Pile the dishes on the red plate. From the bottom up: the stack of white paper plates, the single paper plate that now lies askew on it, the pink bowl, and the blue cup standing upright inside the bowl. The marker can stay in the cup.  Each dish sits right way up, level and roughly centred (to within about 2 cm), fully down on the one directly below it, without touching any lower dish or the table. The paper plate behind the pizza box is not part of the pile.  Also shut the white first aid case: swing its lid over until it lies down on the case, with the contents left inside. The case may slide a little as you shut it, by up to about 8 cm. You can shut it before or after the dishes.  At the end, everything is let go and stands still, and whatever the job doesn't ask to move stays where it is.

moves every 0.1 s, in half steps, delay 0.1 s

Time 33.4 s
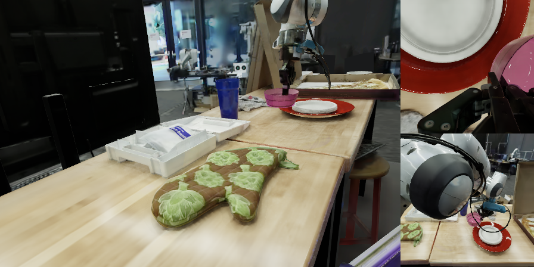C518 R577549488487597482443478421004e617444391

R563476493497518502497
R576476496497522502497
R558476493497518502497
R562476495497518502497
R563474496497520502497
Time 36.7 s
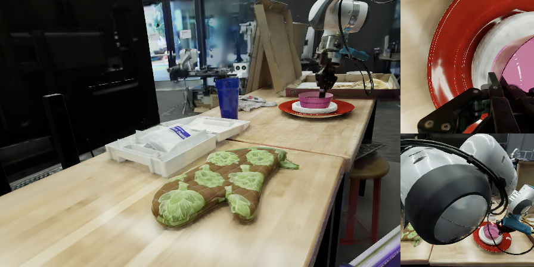C518 R612556495481597485423475441004e626446393

R498498497
R501498494
R502498493
R502498493
R502498493500500500521
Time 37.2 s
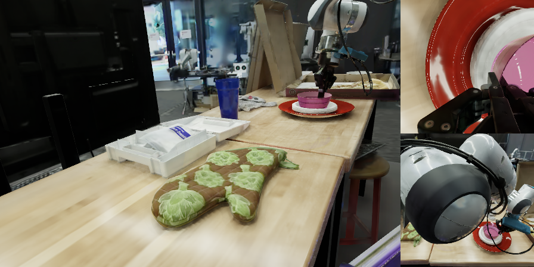C518 R612556495481597485423476441004e626446393

R502498493500500500521
R502498493500498500519
R503496498500498500510
R503494500
R503494500
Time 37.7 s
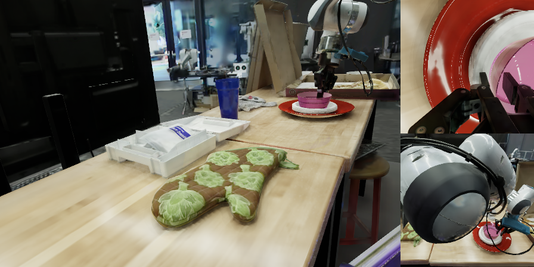C518 R611557494481597485423476442025e626446393

R503496500
hold
hold
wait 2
R505456503
R511410507
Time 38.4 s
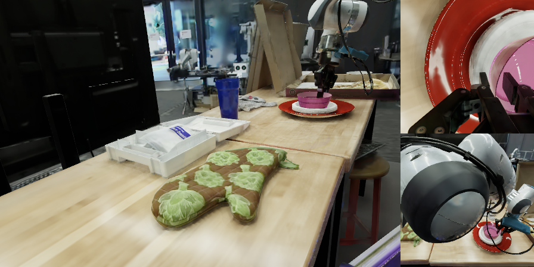C518 R612556494481597485423476441025e626445392

R481382508500498500500
R448370508502498499500
R418392503500498497500
R403422500499498496500
R399444498
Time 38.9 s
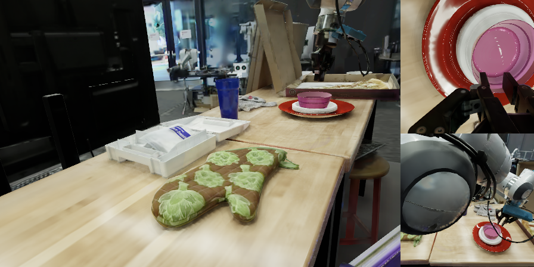C518 R606537495482598488424479439025e623441387

R430468499
R436470502498502497500
R436468502499504496500
R423460502499502493500
R438466503498502494500
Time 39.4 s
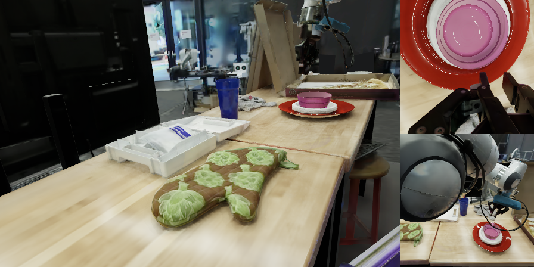C518 R592531495483598489425480437025e618440385

R434466501499502493505
R433468502498502491505
R423466502500502490500
R442474505500502490500
R438478505500502490500
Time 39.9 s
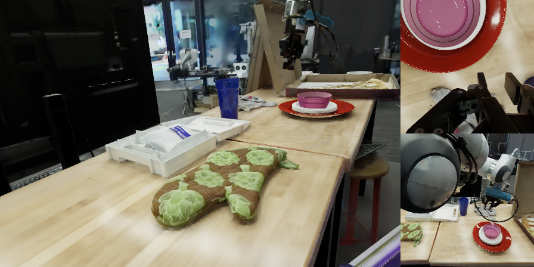C518 R577525494484598490425481436030e615439384

R435480505500502490500
R424480507501502489500
R441486509500502490500
R435490511500502490500
R430496512500502490500
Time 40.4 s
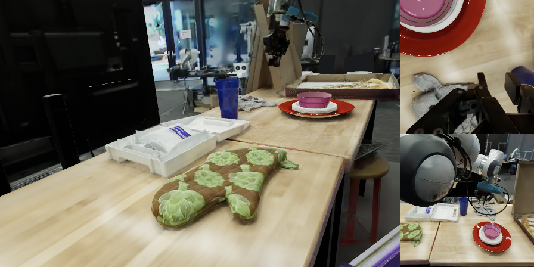C518 R564522493487599492426485435030e611439384

R417498514500502490500
R436502515498502491500
R431504516498502491500
R427506517501502492500
R422506518501502492500
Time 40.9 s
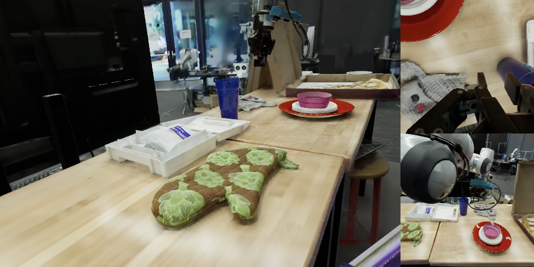C518 R551521492489599493426488433030e607441387

R434506516501504492500
R440506517501504492505
R451504518499504493505
R456504519499504493500
R461504518499504493500
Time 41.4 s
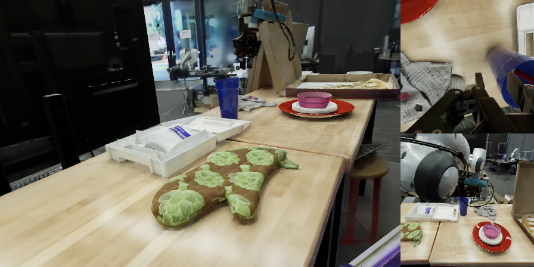C518 R539521492491599495427490432035e603444390

R465504517499504493500
R471504515499504493500
R475504517499504493500
R478504515499504493500
R480506516499506493500
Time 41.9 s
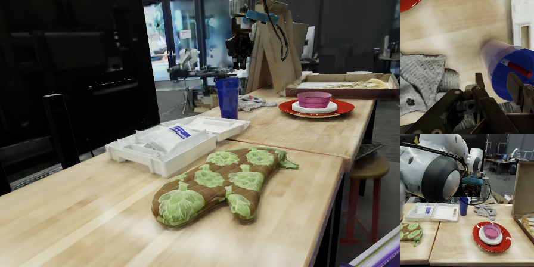C518 R533521492492600495427491432035e601446392

R478506515499506493500
R484506515498506494500
R488504514498504494500
R496504514499504496500
R498504514499506496500
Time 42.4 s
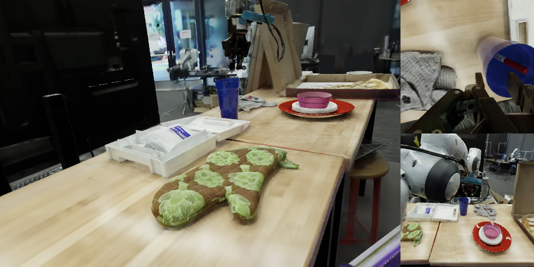C518 R530522492493600495427491432035e600447393

R498504514501506494500
R498504514501506494500
R497502512
R496502511
R498500507
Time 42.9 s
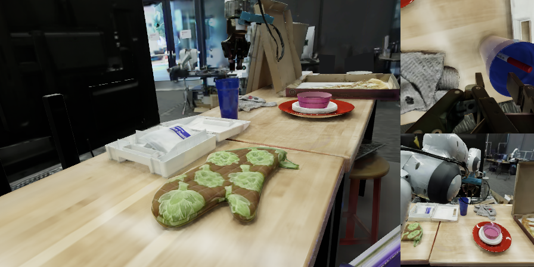C518 R530522493495600495426493433035e599448394

R498498504
hold
hold
R500498497
hold
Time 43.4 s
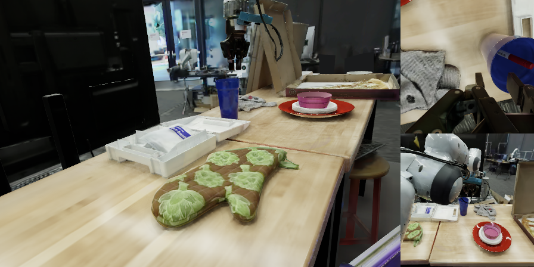C518 R530522494495600495425493434035e599449396

R502500496
R503500498
R503500498
R503500498
R503500498
R503500498
R503500498
R503500498
R503500498
R503500498
R503500498
R501524492
R500542487
R499544488
R496546495
R497540502
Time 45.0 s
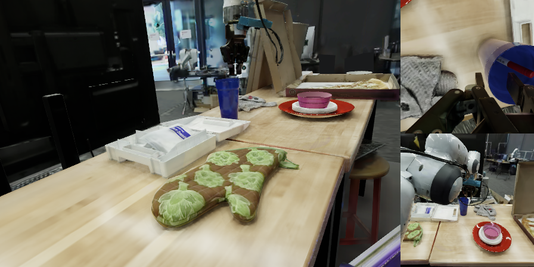C518 R529527492496600493426493433035e599449395

R498536507
R499532508504502502490
R499528511505502503490
R497524512505502503492
R498520514505502503500
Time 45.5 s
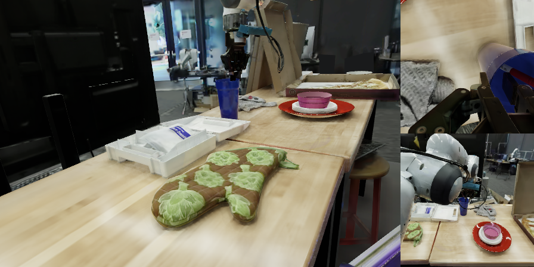C518 R529533490497600493426493433024e599449396

R498518514
R496520514
R496516514504502505500
R496514514504502505500
R495510517504502505500
